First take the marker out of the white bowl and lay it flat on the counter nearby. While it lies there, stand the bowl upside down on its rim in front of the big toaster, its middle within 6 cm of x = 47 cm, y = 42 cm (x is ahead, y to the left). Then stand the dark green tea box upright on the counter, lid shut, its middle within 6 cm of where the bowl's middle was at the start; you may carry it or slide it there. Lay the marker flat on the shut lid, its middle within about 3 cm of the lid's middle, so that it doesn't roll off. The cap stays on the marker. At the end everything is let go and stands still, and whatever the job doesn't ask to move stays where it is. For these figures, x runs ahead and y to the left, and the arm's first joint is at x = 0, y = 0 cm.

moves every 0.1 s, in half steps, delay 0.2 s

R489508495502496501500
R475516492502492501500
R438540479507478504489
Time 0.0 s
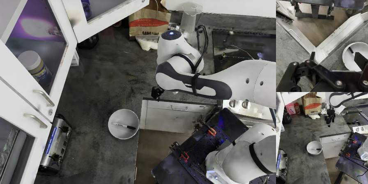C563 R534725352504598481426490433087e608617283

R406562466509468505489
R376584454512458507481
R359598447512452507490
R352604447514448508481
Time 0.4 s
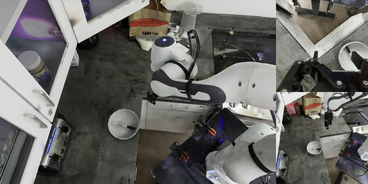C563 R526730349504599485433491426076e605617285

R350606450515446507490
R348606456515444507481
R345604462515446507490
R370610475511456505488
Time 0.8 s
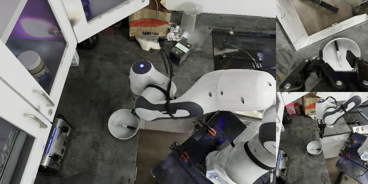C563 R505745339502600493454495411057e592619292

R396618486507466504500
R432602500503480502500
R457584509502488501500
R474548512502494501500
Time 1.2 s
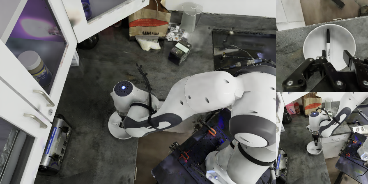C563 R489761333500600499474499403044e577624299

R480520514
R484500514
R487492513
R490492513
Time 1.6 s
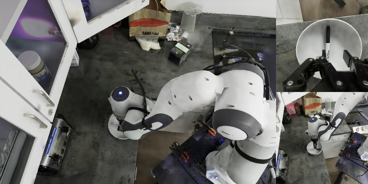C563 R486770333501600498477498403044e570629304

R491494511
R495496509
R497498505
hold
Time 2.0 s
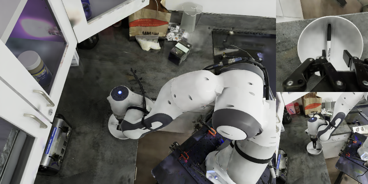C563 R485769334500600499477499403044e570629304

hold
hold
hold
hold
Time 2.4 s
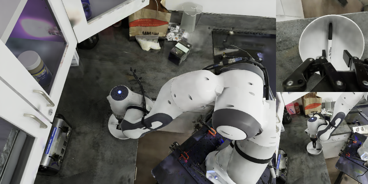C563 R484769335500600500478500403044e570629304

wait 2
R500512500
R499524502
R500548504501500498493
R498570508500500500493
R496576507502502501494
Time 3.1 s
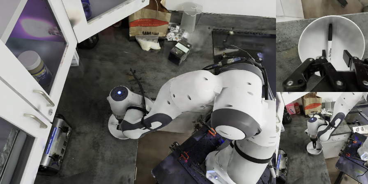C563 R485771334501600499478500402044e569630305

R492574505
R492560502
R490546501
R490526501
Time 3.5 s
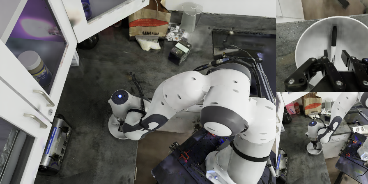C563 R486780335502600500479500402037e564633308

R490512501
R490502501
R493498500
R496498500501502503462
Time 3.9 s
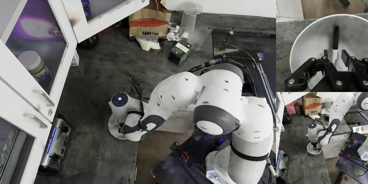C563 R485786335502600500479500402037e561637309

R500500500499500502462
R503500499499500502465
R503500499500500500474
R505500499500500500483
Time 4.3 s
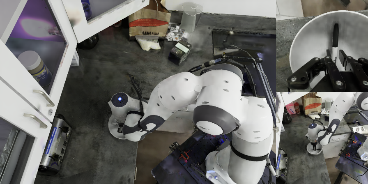C563 R484786336501600500478500402021e561637309

R505500499500500500490
R505486499500500500490
R505472499500500500490
R505430499
R504388498
R493366500498490499490
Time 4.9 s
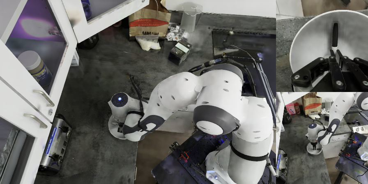C563 R484785336500600500478500402010e561636309

R482356503497478498490
R454392510497456498490
R429432517495440497490
R403474525493424496490
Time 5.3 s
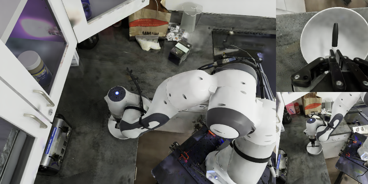C563 R480769337499600502484502401010e567631306

R384502532494414494490
R370518540494410494490
R362526545494408494490
R374546540493418496490
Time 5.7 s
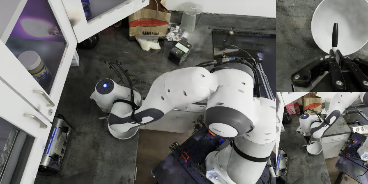C563 R468762341499600503520503402010e565633308

R386564536495430497490
R419596525495450497490
R446618516495468497490
R467606508495482497490
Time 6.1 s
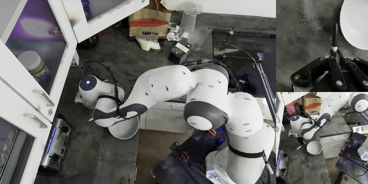C563 R452768346499600502555503417010e554645315

R475582503496488500490
R476542504497492501490
R479512504499494502490
R481494505499494502490
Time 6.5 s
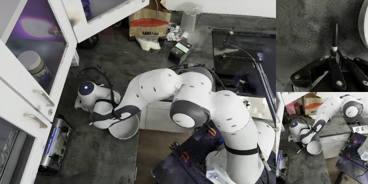C563 R449785347501600500562499421010e547657320

R482490503499494502490
R486492501499494502490
R489494498
R492498498
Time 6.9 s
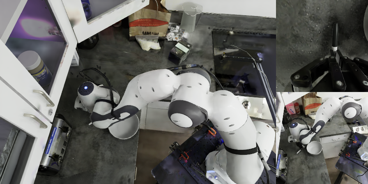C563 R448785348500600500562500422010e546659320

R493500496
R498500496
R500502496
hold
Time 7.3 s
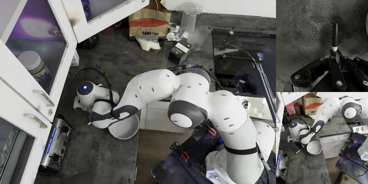C563 R447785348500600501564501423010e546659320

hold
hold
hold
hold
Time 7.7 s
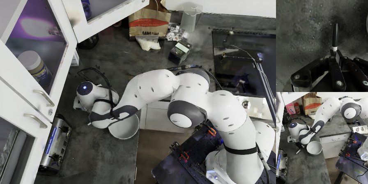C563 R447785348500600500564500423010e546659321

R501508498
R501516498
R500526500
R500532500
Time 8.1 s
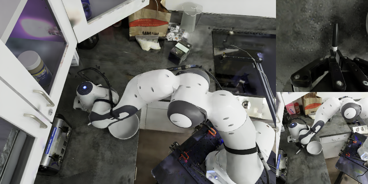C563 R447785347500600500564500423010e546659321

R496526502
R495518504
R491508506
R491502506
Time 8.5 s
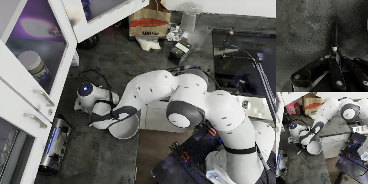C563 R448789347502600499564498423010e545661321

R491502506503500502514
R494502506503500502507
R495502504503500502519
R497502505503500502512
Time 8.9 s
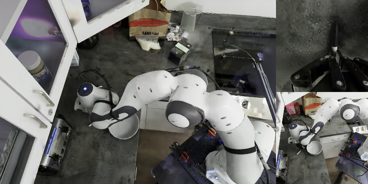C563 R447789347501600499564498423014e545662321

R500488504502500501510
R501472503
R502430501
R504388500
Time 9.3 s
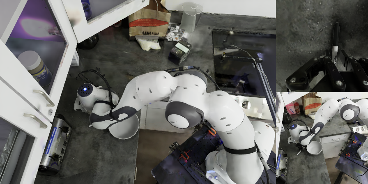C563 R447789347501600500564499423029e545661321

R517360487501508498500
R532346475502516497500
R558378451504538498500
R582418431508556495500
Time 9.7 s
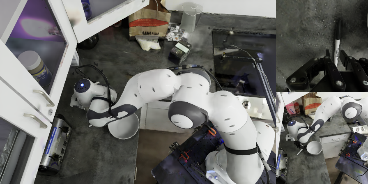C563 R444777349498600501563502422029e547657319

R606460410510574495507
R618482403512584496507
R622492401514590499510
R625490403516594500500
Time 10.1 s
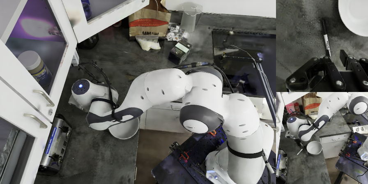C563 R449765340499600505541505409033e552645312

R626486409519594500507
R626484413521594501500
R613484426520582503505
R601488438518572502500
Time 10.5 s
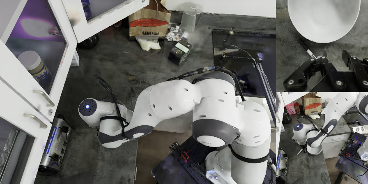C563 R461766326504599510496511401041e557637301

R580502462513550501500
R561514481509532501500
R546514498506518501500
R537508504504510500500
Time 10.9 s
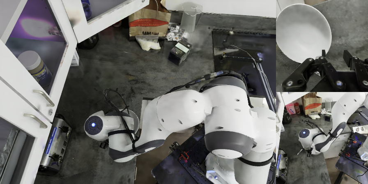C563 R471766315507599515464517408045e561632294

R530500504504506500500
R527496502503504499500
R523496500
R525496501
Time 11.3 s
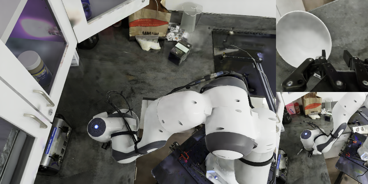C563 R473768315508598516460517410045e562632294

R522494502
R518492502
R511492502
R504496500
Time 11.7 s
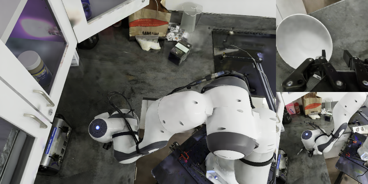C563 R475769315508598516459518411045e562631294

hold
hold
R497504501
R497504501
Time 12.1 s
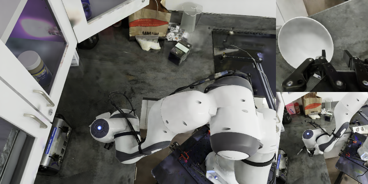C563 R476767315508598517458519411045e564630293

R496504500
R496504500
R497504498
R497504498
R496504500
R497504501
R497504501
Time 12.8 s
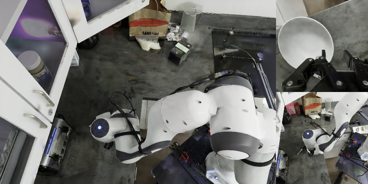C563 R476767315508598517458519411045e564630294

R497502501
R497502501
R495500501
R495500501
R495498501
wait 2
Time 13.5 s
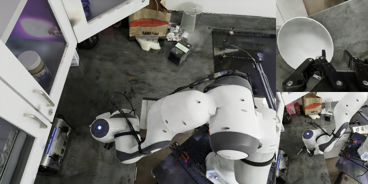C563 R476768315508598517458518411045e564630294

hold
hold
hold
hold
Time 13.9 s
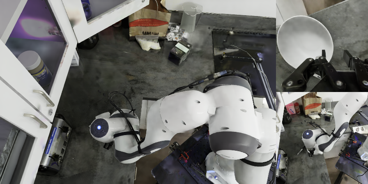C563 R475768315508598517458518411045e563630294

R503512502501500498495
R505526503501500498495
R506542506501500498493
R502554508
R501554510
R500550512
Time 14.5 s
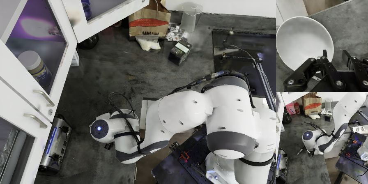C563 R476771315509598517460519411039e562632294

R496532510
R496516507
R494504506
R495498504
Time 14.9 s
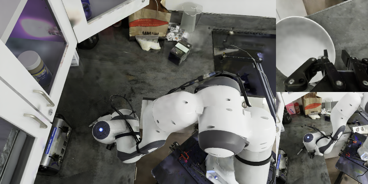C563 R477778316510598516460519410037e558634296

R497498505502504504462
R498498503502504504462
R501500503501502503465
R503500499502502501474
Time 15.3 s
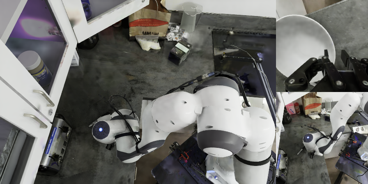C563 R476778317509598517459519411030e558635296

R504500498502500501483
R505500496500500500493
R502486492495500504500
R500472493488502509500
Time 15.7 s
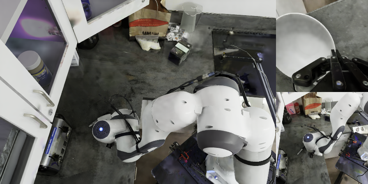C563 R476778317508598517458519411004e558635296

R491434488470506522500
R487398483455508531496
R481370481441508543496
R482364484440508548496
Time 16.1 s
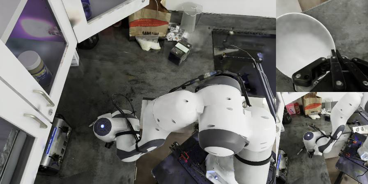C563 R473776315503599510455510411004e560633297

R491392488454504540496
R488414481454504540496
R492446479468502530496
R478450470458504538496
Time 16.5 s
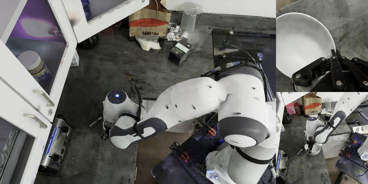C563 R468759314481596481451474417004e571627300

R466446467447506545496
R454436465436508555496
R447430468431508559496
R436428470429508562496
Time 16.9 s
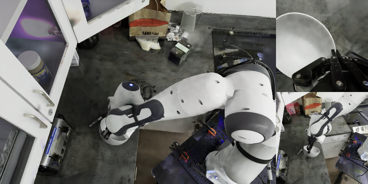C563 R465753309463585462454448428004e575626302

R426434468428510564496
R417442470426512567496
R412464472426514567496
R407482476423516568496
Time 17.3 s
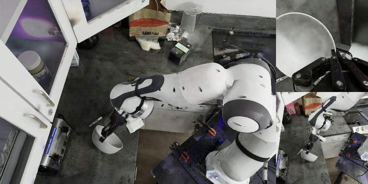C563 R460746304442555440468416455004e575629310

R408500481427516566496
R409512489431518563496
R419510502446518554496
R429502513458518542496
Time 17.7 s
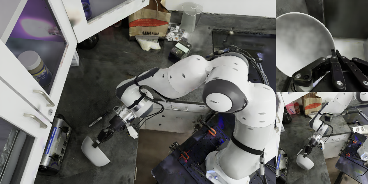C563 R452746296429514431491401489004e569641326

R444484522474514531496
R456474527486512522496
R465470526495510516496
R475468522499508513496
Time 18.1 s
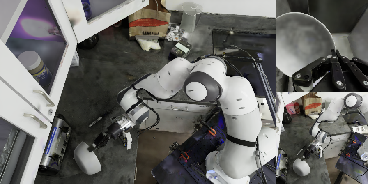C563 R446751294426488433507401510004e562659339

R479468520500508512496
R480468518498508511496
R483472516499508509496
R490480513498506508496
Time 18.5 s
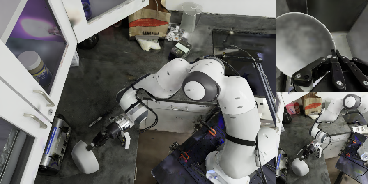C563 R444750295426486435509401511004e562661340

R498490508
R501496503
hold
hold
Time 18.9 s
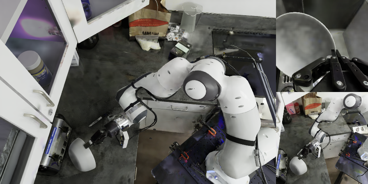C563 R442747297424483437513401511004e563661341

hold
hold
hold
hold
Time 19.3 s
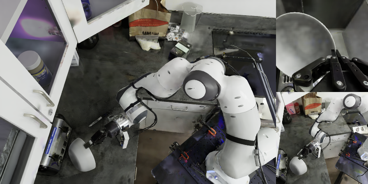C563 R442747297424482437514402512004e563662341

R505512503
R509524508
R518538513
R523550519501498498496
R533552527502498497496
R540550531505496496496
R546550535510496492514
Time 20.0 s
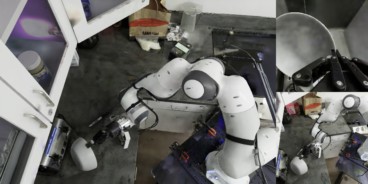C563 R444751299423482438513402512004e563663342

R552556537515496488500
R557562537521496478514
R560556532524494472506
R553548521530492467521
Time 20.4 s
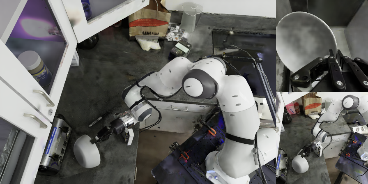C563 R448755305423484439512401511016e564665344

R548538513533492462521
R541534506534492455538
R535534500536492452529
R529540494537492450538
